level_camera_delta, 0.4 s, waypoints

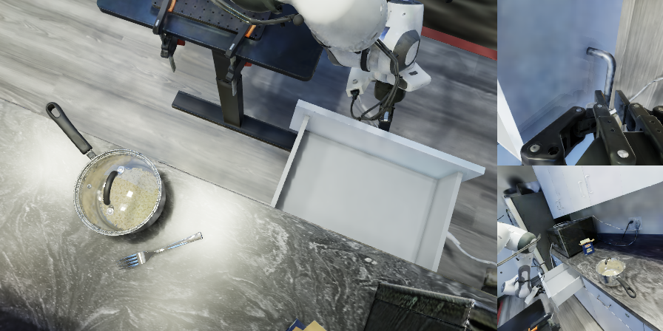R 364 951 327, 7 80 -59, 31 55 78, 18. Camera 823, 0 97 24, 100 0 0

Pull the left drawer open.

R497499494501501502508
